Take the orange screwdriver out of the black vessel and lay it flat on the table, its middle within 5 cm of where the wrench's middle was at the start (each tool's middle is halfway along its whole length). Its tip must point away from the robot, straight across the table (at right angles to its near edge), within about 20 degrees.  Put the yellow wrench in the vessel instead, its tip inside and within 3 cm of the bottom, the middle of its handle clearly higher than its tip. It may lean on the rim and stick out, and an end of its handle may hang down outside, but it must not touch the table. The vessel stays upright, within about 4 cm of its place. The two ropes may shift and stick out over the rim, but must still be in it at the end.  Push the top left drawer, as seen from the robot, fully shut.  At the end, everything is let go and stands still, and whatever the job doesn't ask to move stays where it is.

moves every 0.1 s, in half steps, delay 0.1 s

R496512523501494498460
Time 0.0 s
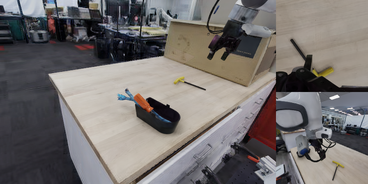C528 R593547423485598514409492460089e640452304

R490524547499488497460
R482542586500478496460
R476554619500470496467
R471566644501466494477
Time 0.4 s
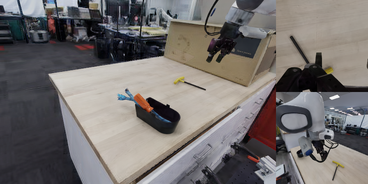C528 R592551429486598512412493453056e635452312

R469574659499462493487
R468576665500462491500
R466576669502460492500
R467574667503460490500
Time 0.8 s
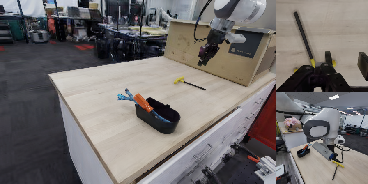C528 R588562448487599509422495438042e624455333

R467570664505460491500
R474560646504466493500
R479550625503472495500
R486530584501480498500
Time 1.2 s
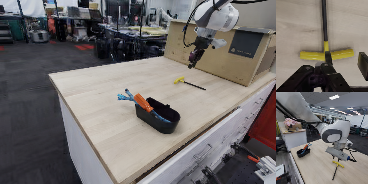C528 R584572468490599510433501425042e613462351

R490512552499488502500
R493498526498492504500
R495488513498494504500
R494488506
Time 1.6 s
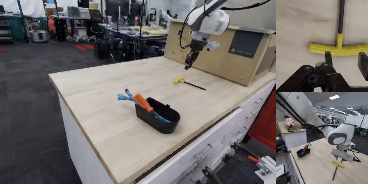C528 R584575474491599509436501423042e610467358

R495490504
R496494503
hold
hold
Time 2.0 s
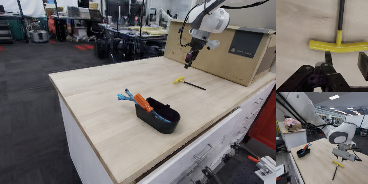C528 R583573475489599509438500422042e610467358

hold
hold
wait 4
R507528492495502493500
R513554484488502484500
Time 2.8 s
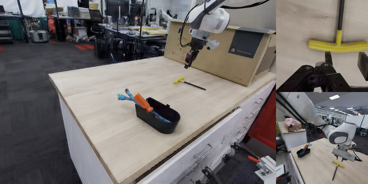C528 R583574474489599508438500422042e610468359

R518584480486502481500
R520602484486502476500
R516594493492502482500
R510578499496504486500
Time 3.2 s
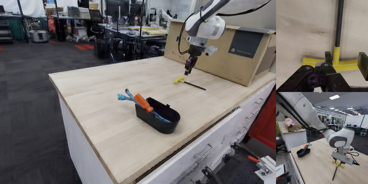C528 R585587470496600499439497421042e607471363

R508552507501504489500
R505536512504504493500
R503522511506504494500
R501516510506504494500
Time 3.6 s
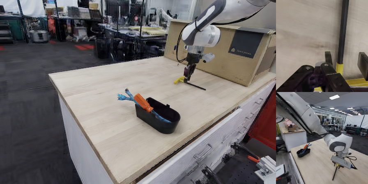C528 R586595470498600497439497421042e605475366

R500514509505504496500
R500514509505504496500
R501512510506504497500
R501508510506506497500
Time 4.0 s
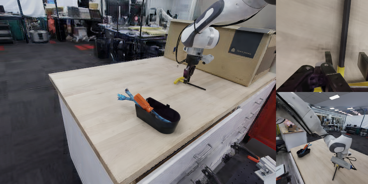C528 R586597470499600497439497421042e605476367

R501504510506506497500
R501500507506506497500
R501500507506504497500
R501500507506504497500
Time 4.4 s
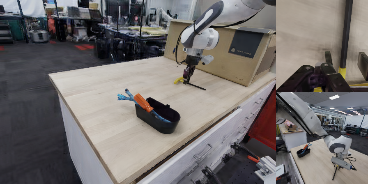C528 R586597471499600498439498421042e605476367

R501500503504504497460
R503502499502502496460
R504502497502502496460
R502502496501500498470
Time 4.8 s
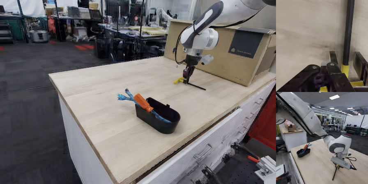C528 R585598472500600500437500422020e604477367

R502500496501500498480
R502498496500500500490
R502498496500500500490
R502498496500500500490
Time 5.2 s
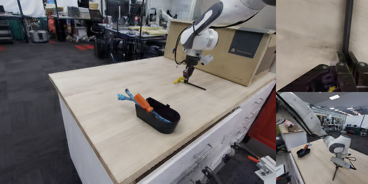C528 R585598472500600500437500422010e604476367

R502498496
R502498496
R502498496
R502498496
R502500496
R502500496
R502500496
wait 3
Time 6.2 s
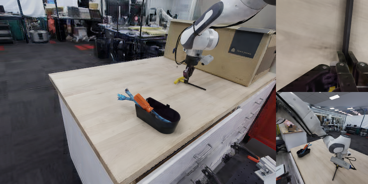C528 R586598471500600500437500422010e604476367

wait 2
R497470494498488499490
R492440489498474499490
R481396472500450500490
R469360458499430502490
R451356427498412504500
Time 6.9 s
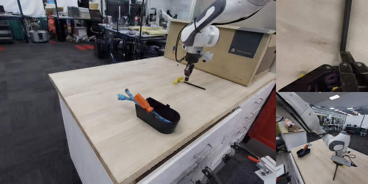C528 R584589470502600501452502412000e606472362

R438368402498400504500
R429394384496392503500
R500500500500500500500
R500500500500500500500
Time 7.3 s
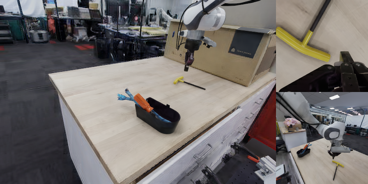C528 R574572457501600501492501400000e610464353

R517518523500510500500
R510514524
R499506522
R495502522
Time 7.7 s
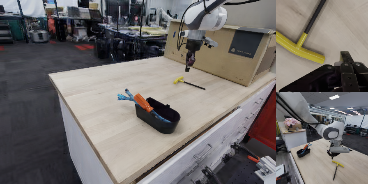C528 R578574457502600499487500401000e611463352

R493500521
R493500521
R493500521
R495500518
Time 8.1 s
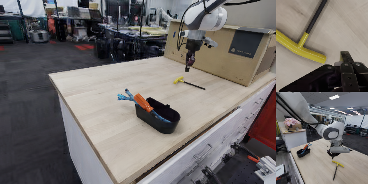C528 R578574459501600501487501401000e610463352

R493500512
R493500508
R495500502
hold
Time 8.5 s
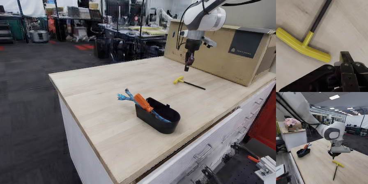C528 R577574461501600501487501401000e610464353

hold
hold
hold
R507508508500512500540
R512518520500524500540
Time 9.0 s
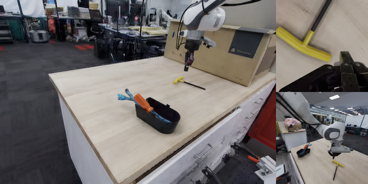C528 R577574461501600501487501401002e610465354

R522534539500542500539
R528548557500556500529
R533560568500564500519
R535568574500568500510
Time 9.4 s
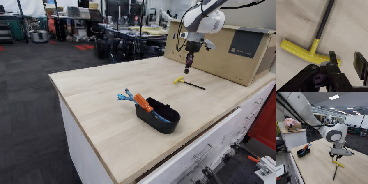C528 R580579466500600500464500407040e609468358

R529574564501556498500
R519578552502544496500
R508570534502528496500
R502560522502516496500
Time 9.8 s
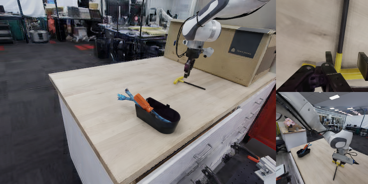C528 R584591473500600499443499418041e607474366

R499544513503508499500
R500532512503506499500
R500520509
R501514507
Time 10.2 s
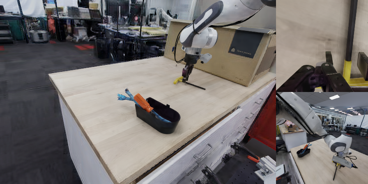C528 R584597474500600499441499419041e605478369

R501512507
R500514504
R500510504
R500508504
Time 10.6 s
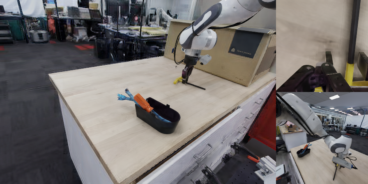C528 R585599474500600499441499419041e605478369

R500504504
R500502504
R500502504
R500502504
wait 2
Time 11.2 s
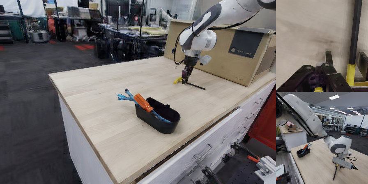C528 R585599474500600500441500420041e605479370

hold
hold
hold
R500498488
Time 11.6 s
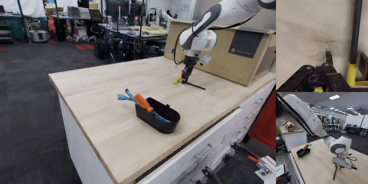C528 R584599475500600500440500420041e605479370

R500496479
R500496479
R501496478
R503496479
R503496479
R503496479499498497460
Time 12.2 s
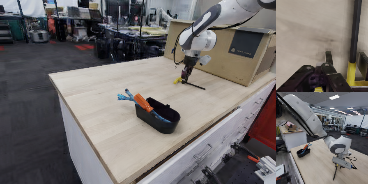C528 R584599475500600501440500420041e604479369

R503496479499498497460
R503496479498498499461
R504498480498500499472
R506500481498500499482
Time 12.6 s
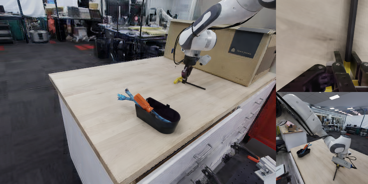C528 R584599474500600501440501420011e604478369

R505500482498500499489
R505500482498500499489
R506500485498500499489
R504500489
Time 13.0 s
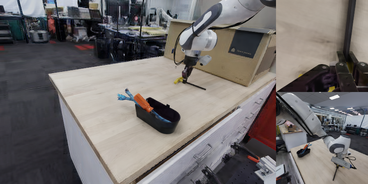C528 R584599473500600501440501420010e605477368

R503500495
hold
hold
hold
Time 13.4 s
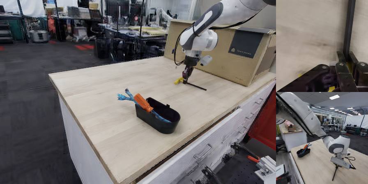C528 R584599472500600501440501420010e605477368

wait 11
R502500501498500499514
R502498501498500499509
R505498498500500500509
R507498499
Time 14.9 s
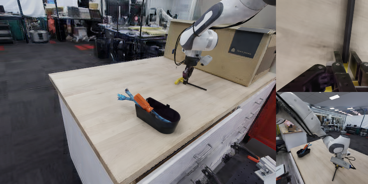C528 R585599471501600500440500420020e605477368

R504498500
hold
hold
R496498498
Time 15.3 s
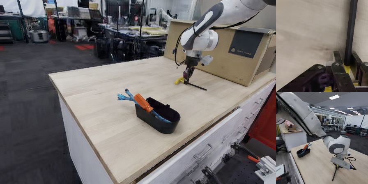C528 R586599471501600500440501420019e605477368

R496498498502498501480
R496498498502498501480
R496498498502498501483
R496498498502498501489
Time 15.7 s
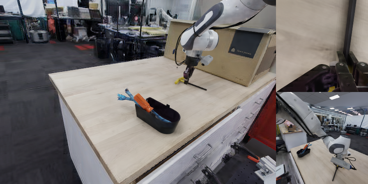C528 R586599471501600500440501420010e605477368

R496498498502498501490
R496498498502498501490
R496498498
R496498498
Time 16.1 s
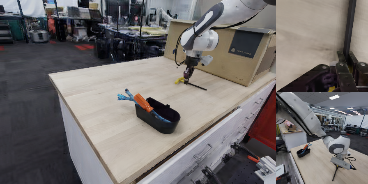C528 R586599471501600501440501420010e605476367

R496498498
hold
hold
hold
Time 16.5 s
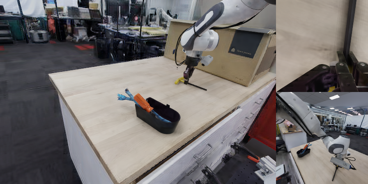C528 R586599471501600501440501420010e605476367

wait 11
R501494503
R501488503
R501476503
R502466501
R503452499
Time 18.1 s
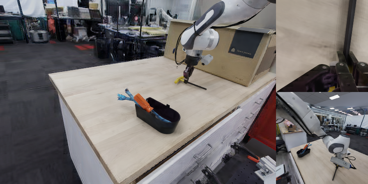C528 R585596472500600502441502420010e606475366

R505442496
R506454494
R507470492495502497490
R508488493495502497490
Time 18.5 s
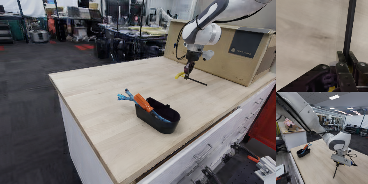C528 R584589472499600503441502419010e607473364

R508498493495502497490
R509502496495504497490
R509502496495504497490
R508502498
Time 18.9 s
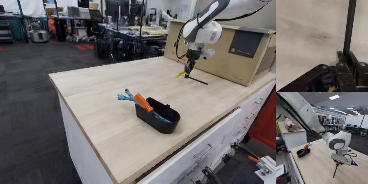C528 R585589471499600502441501419010e607472364

R504500502
hold
R498500504
R498502504
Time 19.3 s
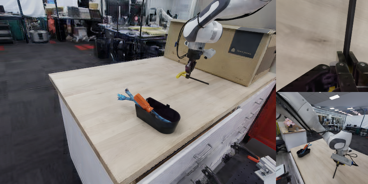C528 R586588471500600500440500420010e607472364

R498504504
R498506504
R499504502
R499504502
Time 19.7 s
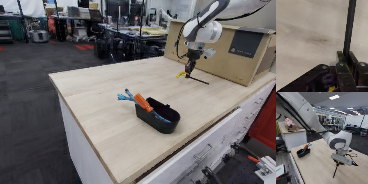C528 R586589471500600500440500420010e607472364

hold
hold
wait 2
R496470495500488500490
R492442489500476500490
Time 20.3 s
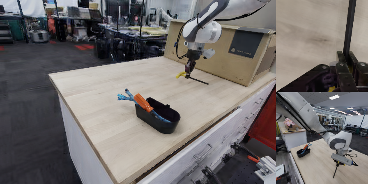C528 R586589471501600501440501420010e607472363

R481402469500450500490
R471370450499430502490
R453376419498410504490
R440394394498398504490
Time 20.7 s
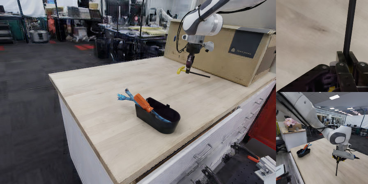C528 R582575469502600501464502407010e608468358

R433426374498392504490
R431450359498388504490
R431462355498386504490
R432464353498386504490
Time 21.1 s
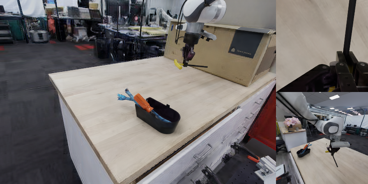C528 R570565454501600501517500401010e612461348

R434464354498386504490
R434464354501386503490
R435466352501386503490
R435466352501386503490
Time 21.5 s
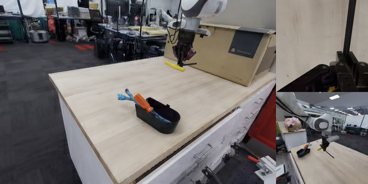C528 R557561435501600500567500426010e614456337

R433470351501386503490
R435474352501386503490
R433480351501386503490
R432484350501386503490
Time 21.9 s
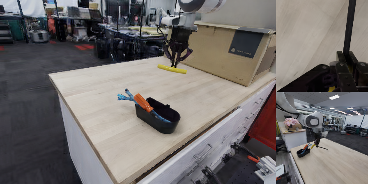C528 R544557415500600500596500473010e616453328

R431490352501388503490
R431496352501390503490
R442498370499404502490
R450500388499416502490
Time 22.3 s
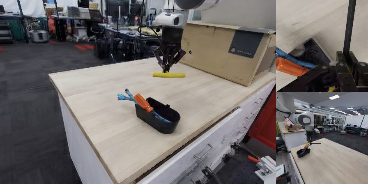C528 R531556394501600500597499526010e617452322

R475500429498444504490
R494498460498466504490
R508498482498482504490
R512496491498490504490
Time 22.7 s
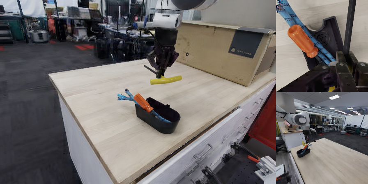C528 R526557386501600500589499545010e617452320

R512496491498492504490
R512496491498492504490
R510496490498494504490
R506496489
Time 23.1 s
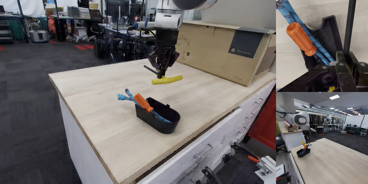C528 R527556386501600500588499548010e618452319

R500498491
R498500495
R496502498
R495504502
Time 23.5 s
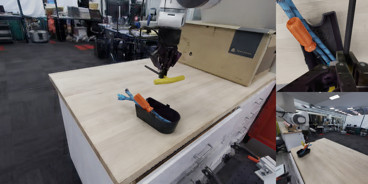C528 R528556385500600499587500549010e619452318

R495502504
R495502504
R495502504
R494502503
R495502502
R496502503
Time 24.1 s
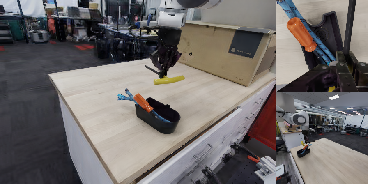C528 R528556385500600499587501549010e619452318

R496504503
R497504501
R506514476491502495490
R516524450482502490490
R531538414471500482490
R543546389462498477490
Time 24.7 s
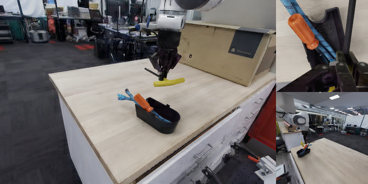C528 R529559380502600493588502548010e619452318

R543558384462498477490
R539566391464498478490
R529578427473498483490
R520586456482498488490
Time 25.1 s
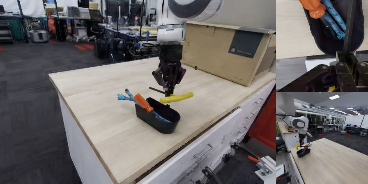C528 R534569364512596476588501548010e615453320

R511582481489498491490
R502576496496498495490
R497560501
R497546501
